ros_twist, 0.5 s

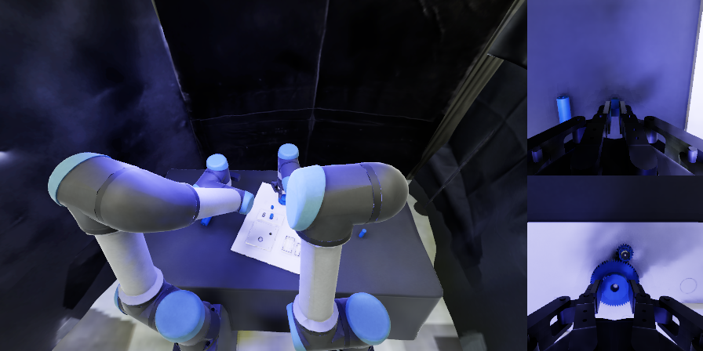R 515 -63 46, 0 0 -100, -33 -95 0, 31. L 473 203 33, -1 1 -100, -34 -94 0, 9. Camera -120 5 932, 65 3 -76, 2 -100 -2

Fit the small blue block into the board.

right_twist: {linear: {x: -0.015, y: -0.035, z: 0.034}, angular: {x: 0.00, y: 0.00, z: 0.00}}
right_gripper: {position: 0.044}
left_twist: {linear: {x: -0.024, y: -0.104, z: 0.071}, angular: {x: -0.17, y: 0.16, z: 0.03}}
left_gripper: {position: 0.000}
